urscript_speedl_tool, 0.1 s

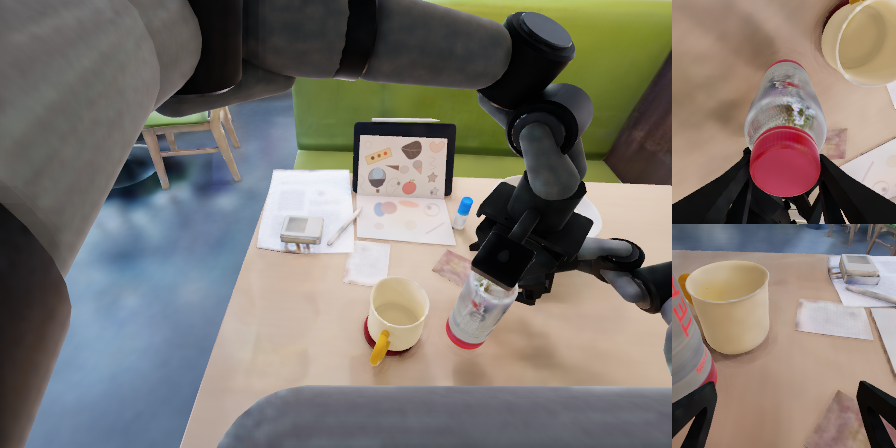R 258 468 349, -95 32 2, 2 -1 100, 88. L 218 341 259, 1 100 0, -74 1 68, 41. Base. Camera 565, 0 72 70, 100 0 0

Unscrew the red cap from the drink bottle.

speedl(in_tool([-0.066, -0.188, -0.113, 0.07, 0.54, 0.14]), a=5) # right
rq_move(0) # right
speedl(in_tool([-0.087, 0.041, 0.087, -0.05, -0.01, -0.08]), a=5) # left
rq_move(255) # left
set_base([0.000, 0.000, -0.01])
